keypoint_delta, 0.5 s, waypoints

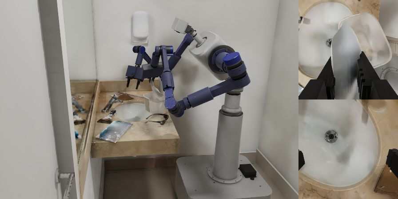R -126 650 2064, -26 91 -33, -80 -1 60, 81. L 13 537 1837, -11 81 58, 95 -8 30, 14. Camera 794, 0 34 94, 100 0 0

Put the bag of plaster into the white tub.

R500500500503500497496500503 L535485631463518465489507479
